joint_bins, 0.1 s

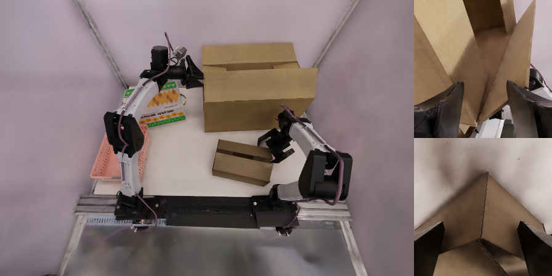R joints -7 82 52 -57 -4 52, 219 -293 72, 7 6 -100, -85 -52 -9, 87. L joints -17 124 120 -17 53 -52, 488 7 303, 33 -91 -26, -25 -35 90, 51. Camera -128 -5 838, 50 -1 -87, -2 -100 -1

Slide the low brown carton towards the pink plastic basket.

139 128 128 128 129 139 254 127 126 125 131 128 127 148
